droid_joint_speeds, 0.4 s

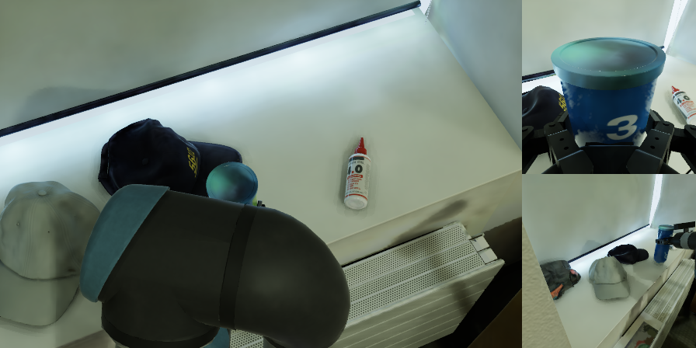R joints -214 -51 141 -251 -86 -2, 523 -172 147, 81 -47 -34, -50 -87 0, 73. Camera 20 -19 1107, 48 -19 -85, -37 -93 0

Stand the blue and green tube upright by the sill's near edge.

[0.00, -0.01, 0.00, 0.00, 0.00, 0.00, 0.55]
